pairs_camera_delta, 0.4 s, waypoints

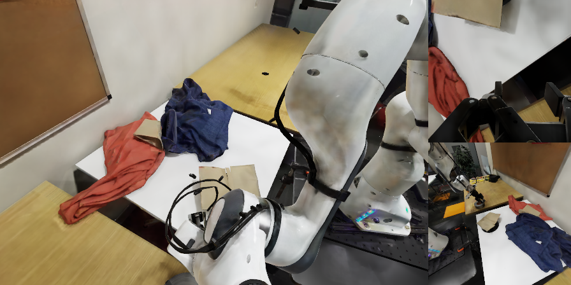R -58 250 576, -29 14 95, 15 98 -9, 54. Camera 719, 8 -72 -69

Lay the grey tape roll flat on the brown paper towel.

position x=-12 y=+38 z=-42 rotation rx=-23.2 ry=+6.6 rz=-3.6 grip=+2
